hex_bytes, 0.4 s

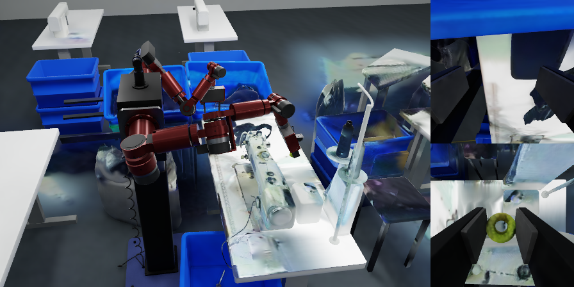R 335 933 1302, 40 91 6, 14 0 -99, 30. L -21 1124 2001, 0 100 -2, 99 1 15, 78. Camera 1228, 0 56 83, 100 0 0

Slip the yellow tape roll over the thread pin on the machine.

76E61E7AA7FC8027F8B5480080080080080080000E
